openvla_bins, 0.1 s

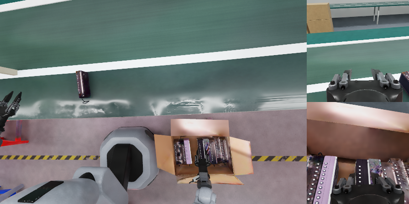R 307 298 1082, 15 -65 75, 95 -13 -30, 38. L -680 -42 840, 16 -88 45, 98 9 -17, 48. Camera 954, -17 -1 -99

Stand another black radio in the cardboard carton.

124 131 112 128 128 128 112 128 128 128 128 128 128 139
